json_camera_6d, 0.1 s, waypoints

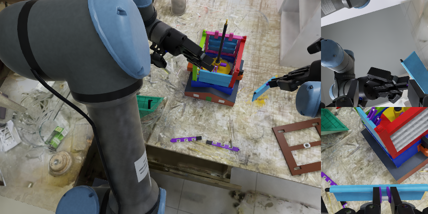R 358 -76 658, -49 8 87, 75 -46 47, 13. L 154 -130 649, 76 58 -30, 26 15 95, 55. Camera 885, -13 -40 -91
{"right": {"position": [0.358, -0.076, 0.658], "rotation": [-0.439, -0.883, -0.166, 0.752, -0.462, 0.469], "gripper": 0.013}, "left": {"position": [0.154, -0.130, 0.649], "rotation": [-0.595, 0.802, 0.040, 0.260, 0.146, 0.954], "gripper": 0.055}}

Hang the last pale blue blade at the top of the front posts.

{"right": {"position": [0.331, -0.076, 0.646], "rotation": [-0.527, -0.811, -0.256, 0.680, -0.582, 0.446], "gripper": 0.000}, "left": {"position": [0.154, -0.131, 0.649], "rotation": [-0.597, 0.801, 0.037, 0.257, 0.147, 0.955], "gripper": 0.055}}
